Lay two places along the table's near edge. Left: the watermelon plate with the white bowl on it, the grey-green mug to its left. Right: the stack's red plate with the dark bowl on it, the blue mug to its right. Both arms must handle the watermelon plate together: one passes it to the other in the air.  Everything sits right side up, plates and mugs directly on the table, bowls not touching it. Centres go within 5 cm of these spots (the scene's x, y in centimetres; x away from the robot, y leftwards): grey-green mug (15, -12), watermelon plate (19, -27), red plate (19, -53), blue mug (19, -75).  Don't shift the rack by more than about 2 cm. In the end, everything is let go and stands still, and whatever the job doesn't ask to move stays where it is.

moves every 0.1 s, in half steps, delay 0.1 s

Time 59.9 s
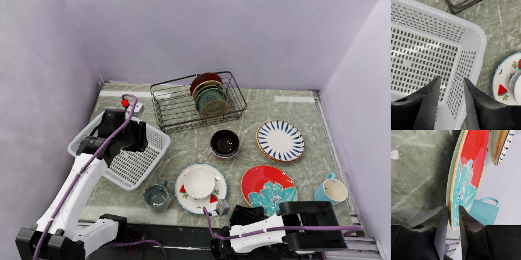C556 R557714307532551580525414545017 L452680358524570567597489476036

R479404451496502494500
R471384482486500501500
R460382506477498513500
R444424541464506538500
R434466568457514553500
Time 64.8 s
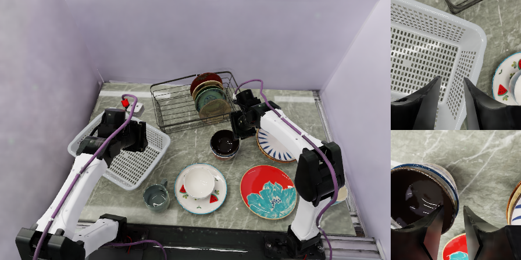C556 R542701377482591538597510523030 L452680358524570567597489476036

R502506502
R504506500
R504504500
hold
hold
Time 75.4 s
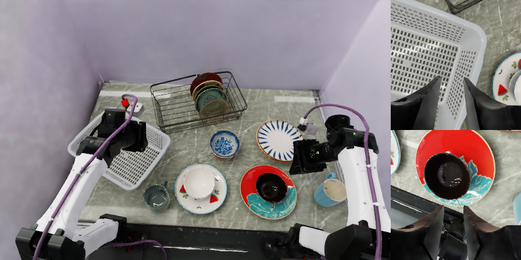C556 R583681331467590528594528520030 L452680358524570567597489477036

R502496504
hold
hold
hold
hold
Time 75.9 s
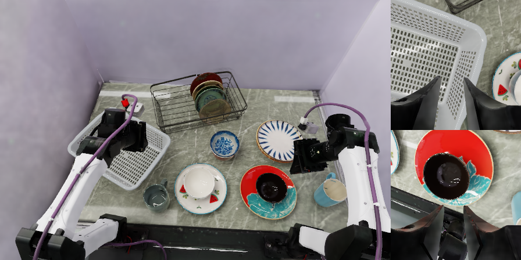C556 R584681332468590528594527520030 L452680358524570567597489477036

hold
hold
hold
hold
hold
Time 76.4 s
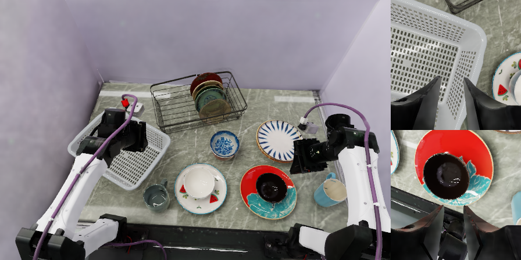C556 R584681332468591528594527520030 L452680358524570567597489477036

hold
hold
hold
hold
hold
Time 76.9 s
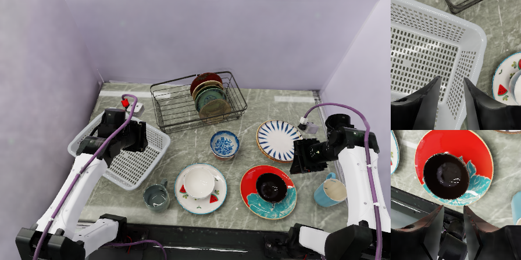C556 R584681332468591528594527520030 L452680358524570567597489477036

done
